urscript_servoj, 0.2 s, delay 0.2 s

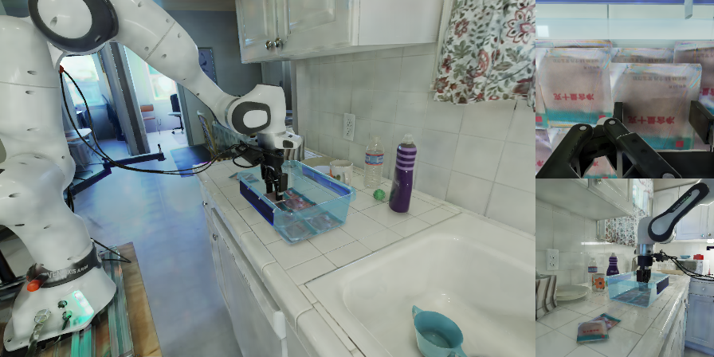R joints -13 14 9 -122 -1 136 3, 567 -36 55, -1 2 -100, 10 99 1, 64. Camera 156 -695 438, 47 79 -38, 84 -53 -7
servoj([-0.2236, 0.2454, 0.1575, -2.1272, -0.0249, 2.3671, 0.0571])
rq_move(70)

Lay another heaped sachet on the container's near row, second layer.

servoj([-0.2212, 0.2599, 0.1448, -2.1806, -0.0483, 2.4464, 0.0744])
rq_move(98)
